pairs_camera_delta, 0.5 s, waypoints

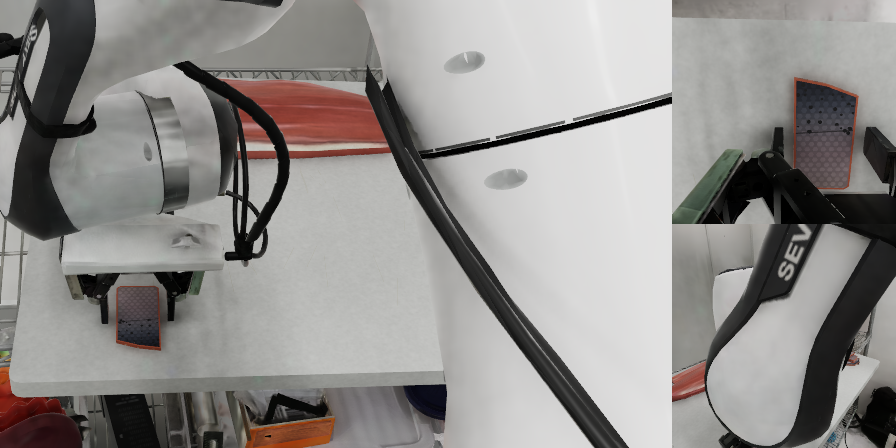R -204 89 950, -12 75 65, -98 2 -20, 61. Camera 744, 13 -75 -64

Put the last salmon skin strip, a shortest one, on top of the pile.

position x=+1 y=+2 z=-1 rotation rx=+0.0 ry=+0.0 rz=+0.1
